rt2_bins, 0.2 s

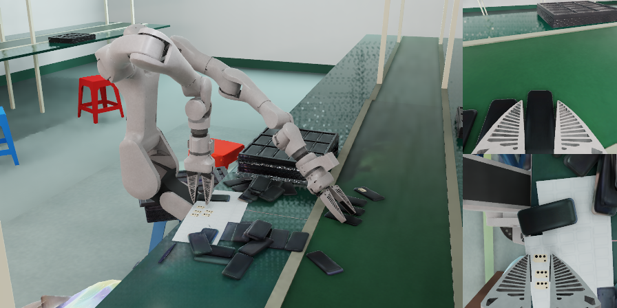R 300 -166 31, 0 0 -100, 100 3 0, 37. L 791 -79 16, 69 -23 -68, -31 -95 0, 60. Camera 953 -1671 799, -32 88 -34, 94 34 0

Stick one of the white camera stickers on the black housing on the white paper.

0 128 128 128 128 128 128 175 127 128 132 128 128 128 127
